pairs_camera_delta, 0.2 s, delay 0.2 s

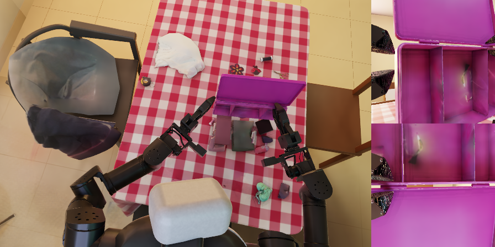R 352 -67 1080, -29 -93 23, -1 -24 -97, 15. L 110 -96 1124, 69 -70 17, -2 22 98, 23. Camera 1233, 2 -35 -94

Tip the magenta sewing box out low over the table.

R: position x=-34 y=-2 z=-13 rotation rx=-16.1 ry=-3.2 rz=-1.1 grip=-15 | L: position x=-8 y=+19 z=-17 rotation rx=-17.5 ry=-0.3 rz=+1.6 grip=+1
